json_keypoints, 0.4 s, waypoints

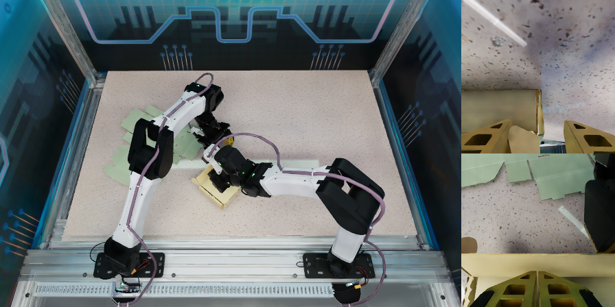R 274 64 68, 46 54 -71, 76 -65 1, 0. L 363 31 48, -32 -41 -85, 77 -64 2, 38. Camera -167 7 946, 50 0 -86, 0 -100 0
{"right": {"points": [219.0, -0.1, 153.2, 266.7, 70.7, 68.3, 282.0, 57.7, 68.4]}, "left": {"points": [401.1, 80.8, 150.6, 385.0, 12.4, 49.0, 340.3, 50.0, 47.6]}}

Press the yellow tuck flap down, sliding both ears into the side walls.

{"right": {"points": [219.0, 0.0, 153.3, 266.8, 70.8, 68.5, 282.1, 57.9, 68.6]}, "left": {"points": [406.5, 78.4, 142.0, 378.5, 18.4, 39.8, 347.6, 46.6, 40.3]}}
